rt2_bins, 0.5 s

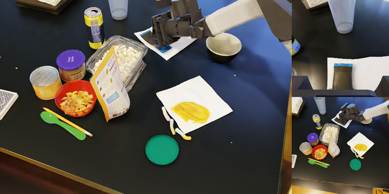R 535 -280 17, 78 -38 -49, -50 -85 -13, 38. Camera 316 539 712, 19 -62 -76, -95 -30 0

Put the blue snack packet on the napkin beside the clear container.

0 134 126 154 122 117 128 83
